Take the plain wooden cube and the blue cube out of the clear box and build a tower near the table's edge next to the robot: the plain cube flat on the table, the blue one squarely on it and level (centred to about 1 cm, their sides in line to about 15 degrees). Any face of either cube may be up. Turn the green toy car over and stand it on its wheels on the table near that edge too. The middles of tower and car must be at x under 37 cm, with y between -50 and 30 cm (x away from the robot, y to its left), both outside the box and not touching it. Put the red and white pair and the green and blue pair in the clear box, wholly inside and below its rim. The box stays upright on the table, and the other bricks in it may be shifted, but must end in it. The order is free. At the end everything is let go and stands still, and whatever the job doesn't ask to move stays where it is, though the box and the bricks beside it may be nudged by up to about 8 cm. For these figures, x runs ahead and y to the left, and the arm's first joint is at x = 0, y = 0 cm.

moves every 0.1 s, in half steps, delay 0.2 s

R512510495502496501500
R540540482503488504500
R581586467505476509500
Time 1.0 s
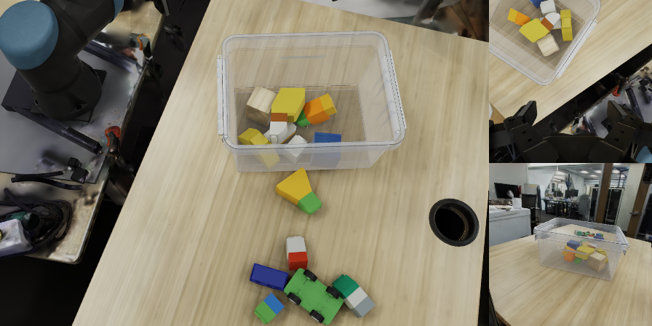C567 R482625370503600499420502440085

R621642455509462513500
R648696453512450517500
R620670465510458516500
R618696474512454517500
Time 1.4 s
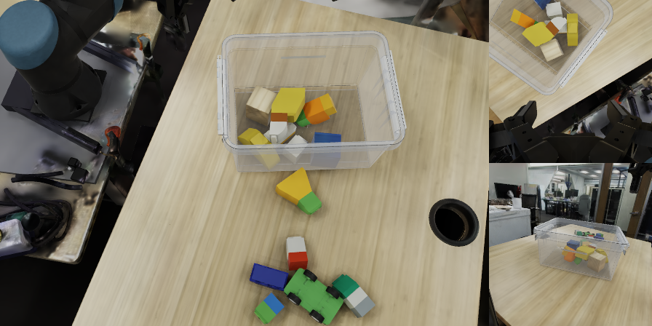C567 R492635366500600501427500432085

R605708485512456517500
R595710493513456515500
R574682499509464513500
R547632503506474510500
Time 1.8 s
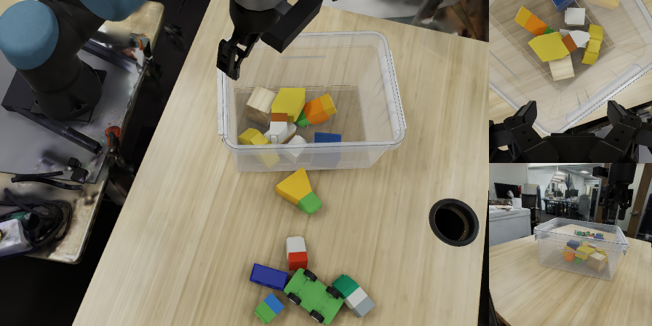C567 R507659362493600505441500419085

R525582503504484506500
R511546505503490504500
R503526504
R498514504
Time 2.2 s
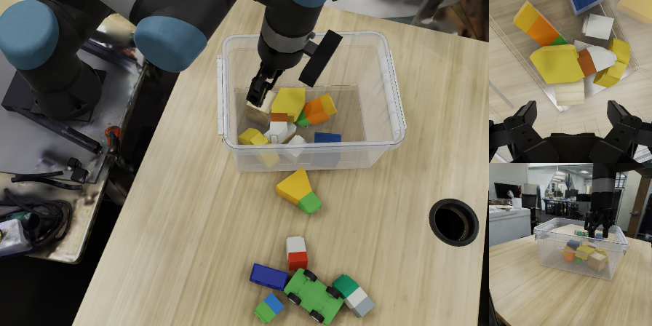C567 R513673362489599506450500414085

R498510504
R498506504
R498504504
hold
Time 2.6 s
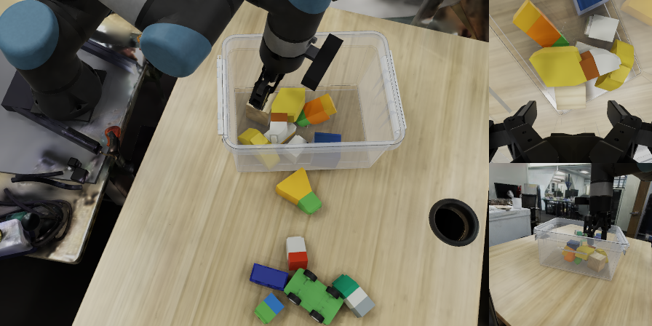C567 R513675362488599507451500413085

hold
hold
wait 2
R497506501500496500481
R496516503500492500481
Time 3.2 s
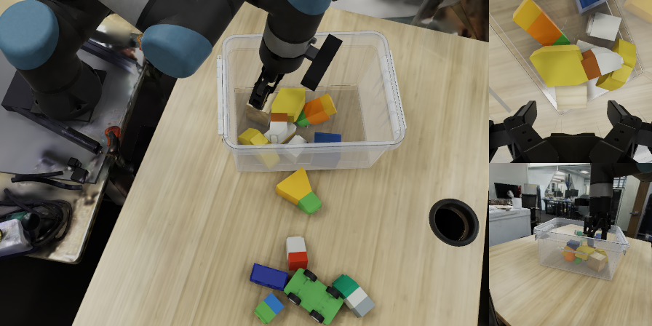C567 R513675362488599507451500413085

R496526504500490500481
R494534504500488500490
R494538504500492500500
R494540504500494500500
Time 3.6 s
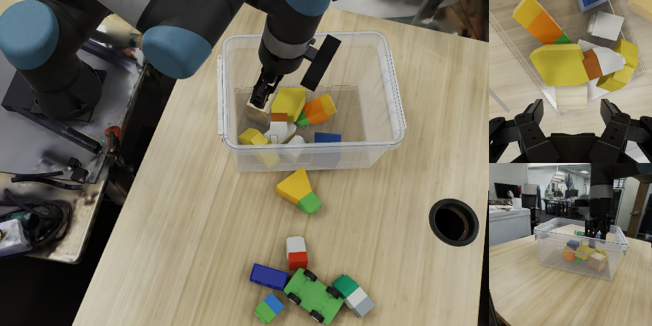C567 R512677363488599507454500411066

R494542504
R495542502
R495542502
R495542502
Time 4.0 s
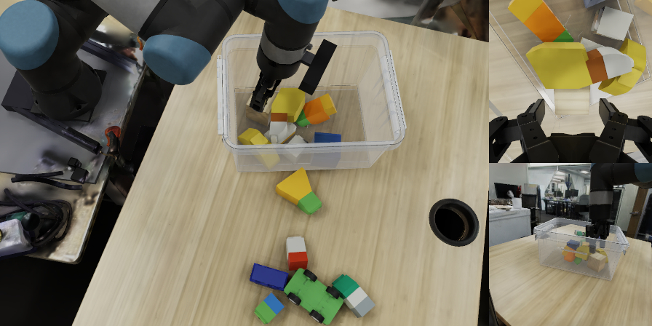C567 R512682363488599507456500410066

R496536500
R497528501
R498520499500500500460
R498512499500500500460
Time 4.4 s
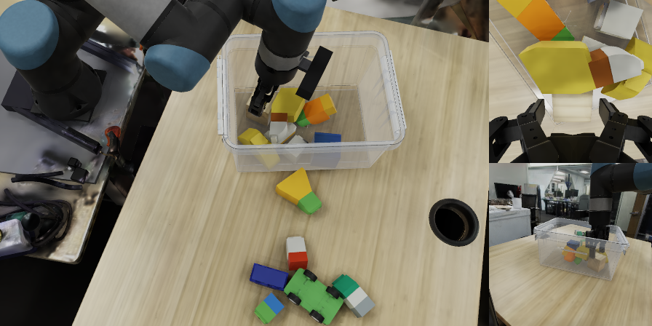C567 R511686364488599507456500410066

R500506500500500500460
hold
R501502498500500500460
R500498500500500500460
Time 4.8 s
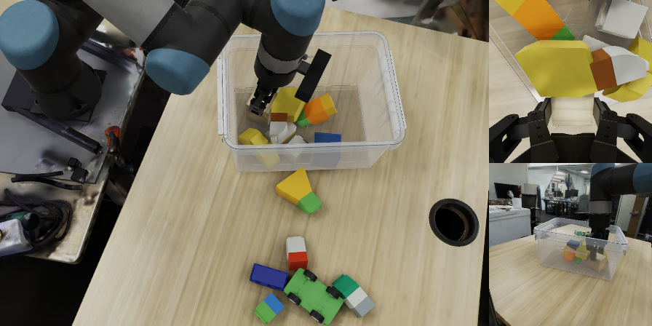C567 R511688364488599507456500410048

R500498500500500500460
R500498500500500500460
hold
hold
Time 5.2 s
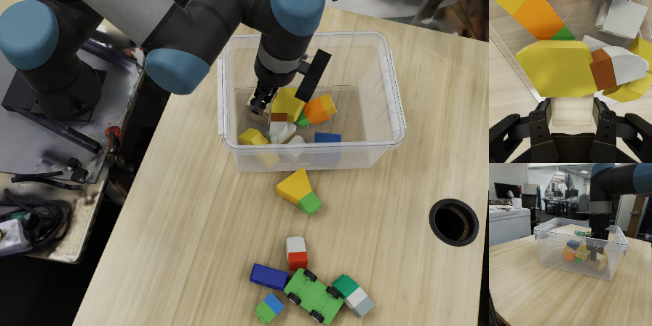C567 R511688364488599507456500410048

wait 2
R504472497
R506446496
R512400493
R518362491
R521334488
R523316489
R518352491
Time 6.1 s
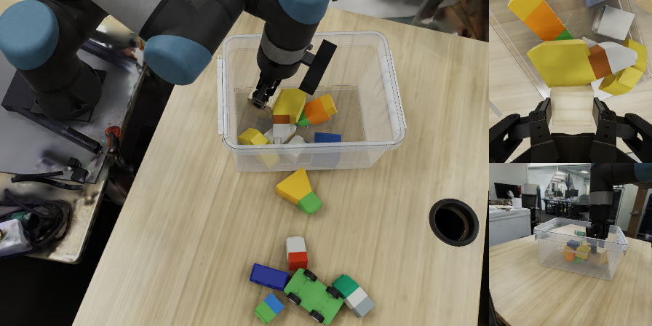C567 R512676363487599507456500410048

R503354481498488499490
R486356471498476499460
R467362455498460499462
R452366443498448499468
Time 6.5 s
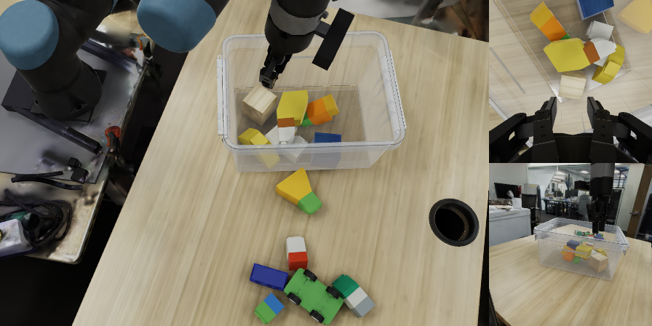C567 R514658362487599506458500409032

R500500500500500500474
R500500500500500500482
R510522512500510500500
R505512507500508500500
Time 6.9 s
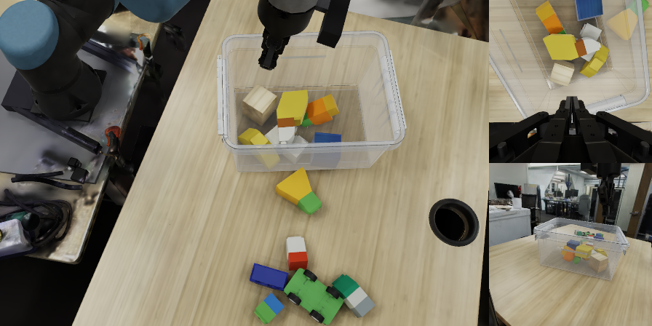C567 R511648358486599505469500405001

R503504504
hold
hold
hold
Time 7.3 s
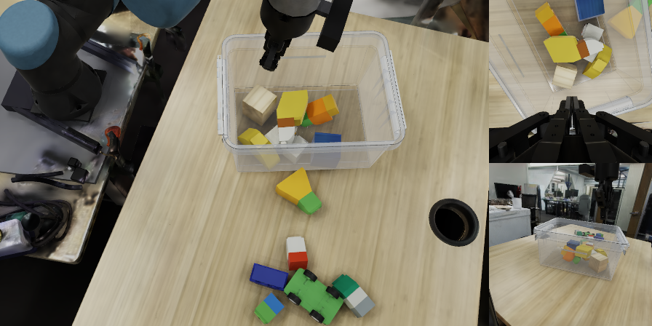C567 R512650359487599505466500406001

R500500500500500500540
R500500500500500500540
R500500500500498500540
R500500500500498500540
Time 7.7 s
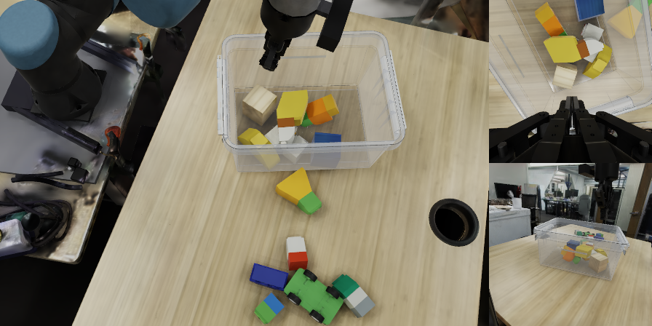C567 R512650359487599505466500406002

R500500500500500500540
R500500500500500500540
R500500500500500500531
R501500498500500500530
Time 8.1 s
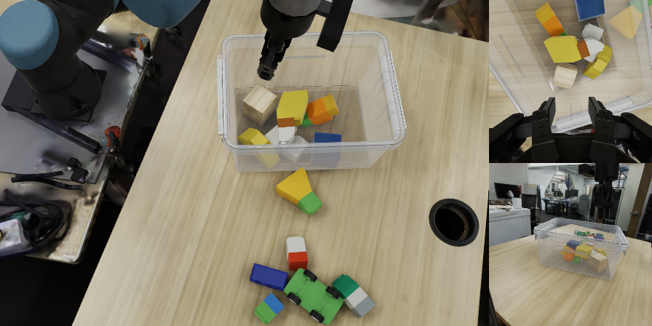C567 R512650359487599505466500406042

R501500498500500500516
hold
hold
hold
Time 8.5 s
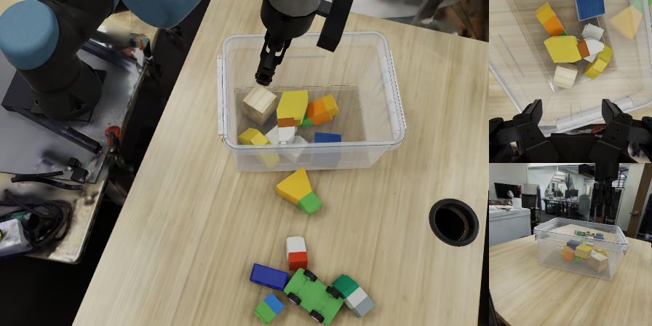C567 R512650359486599505467500406072

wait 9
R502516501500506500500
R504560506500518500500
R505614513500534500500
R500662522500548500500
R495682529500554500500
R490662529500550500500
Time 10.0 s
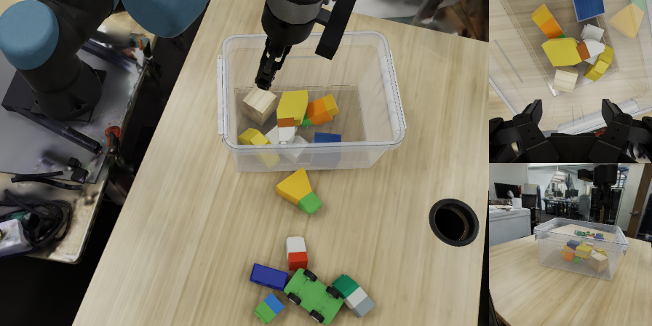C567 R513658359487599506458500409072

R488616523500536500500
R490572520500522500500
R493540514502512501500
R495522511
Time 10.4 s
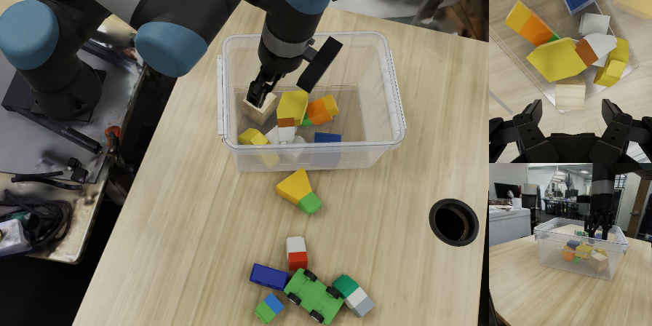C567 R512675362489599508442500419072

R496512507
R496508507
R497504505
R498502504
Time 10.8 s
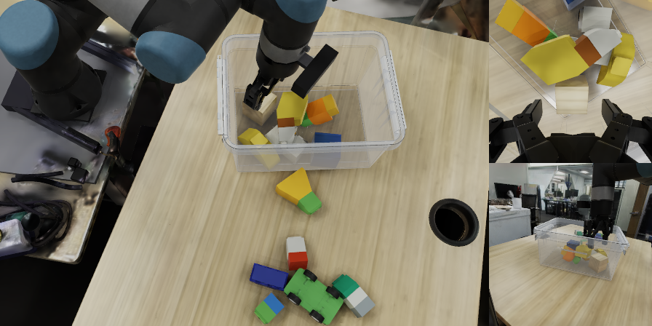C567 R512678362489599509440500420072

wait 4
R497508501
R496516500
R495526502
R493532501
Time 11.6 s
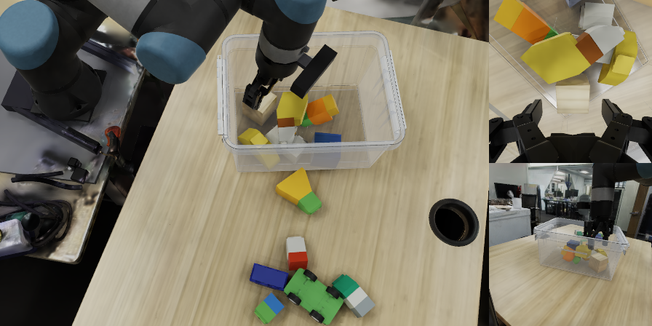C567 R512679363489599509440501420072

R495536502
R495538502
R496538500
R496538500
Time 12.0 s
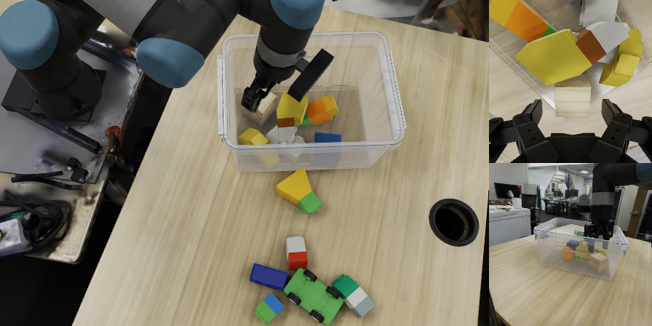C567 R511682364489599509440501420072

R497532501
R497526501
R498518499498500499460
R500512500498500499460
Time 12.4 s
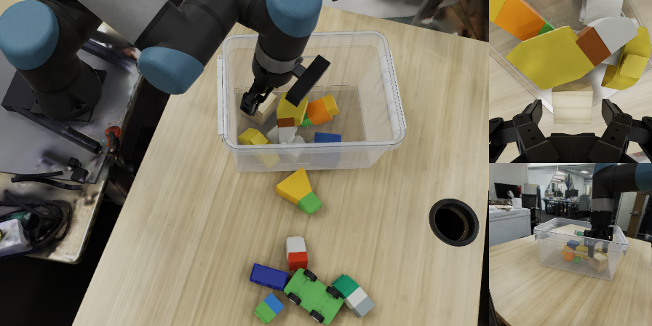C567 R510687364489599509440501420072

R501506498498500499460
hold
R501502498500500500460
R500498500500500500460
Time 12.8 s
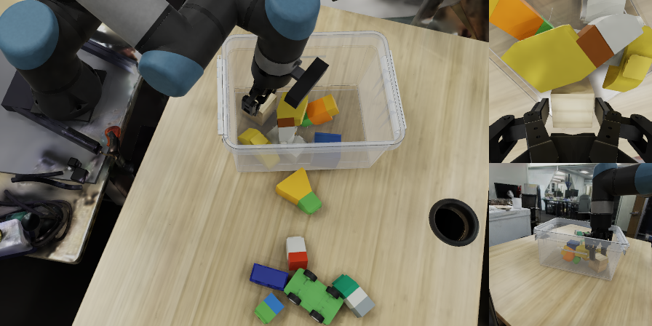C567 R510688364489599509440500420048

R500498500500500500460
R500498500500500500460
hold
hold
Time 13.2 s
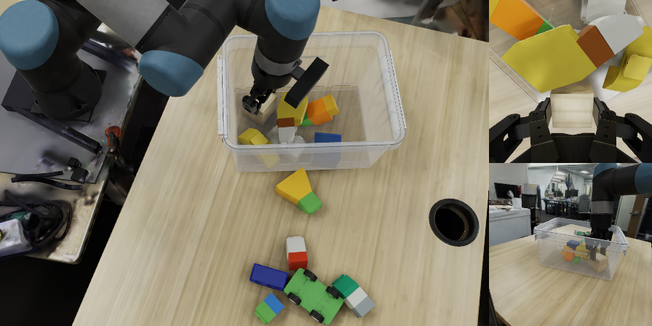C567 R510688364489599509440500420048

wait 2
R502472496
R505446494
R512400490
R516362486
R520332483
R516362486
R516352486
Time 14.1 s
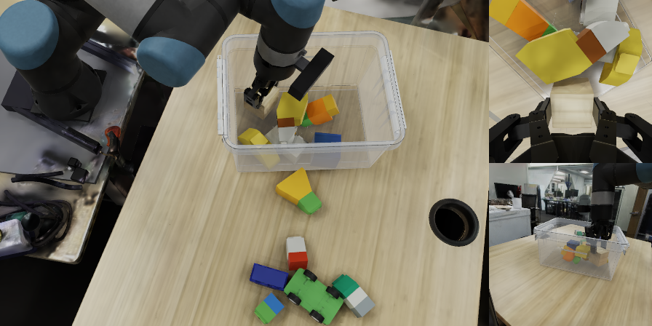C567 R511676363488599509440500420048

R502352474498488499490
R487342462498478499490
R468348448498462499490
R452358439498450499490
